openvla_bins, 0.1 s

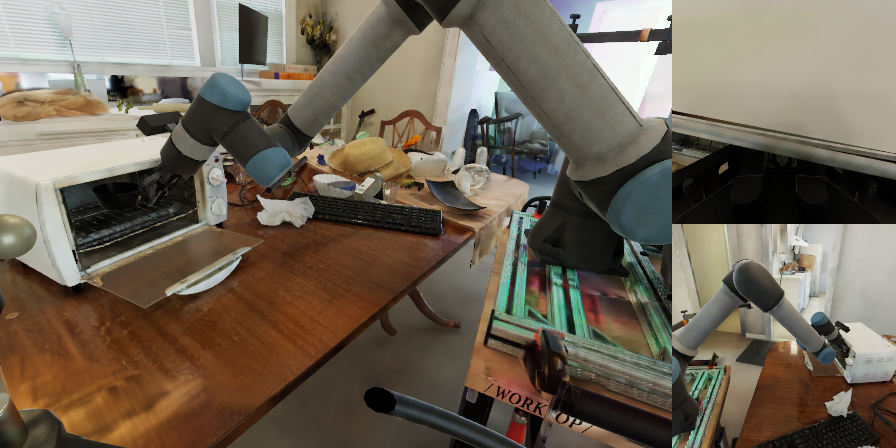R -375 -59 700, -68 56 47, 29 -38 88, 19. Camera 374, 4 -91 -41

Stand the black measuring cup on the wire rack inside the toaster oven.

128 128 128 128 128 128 0
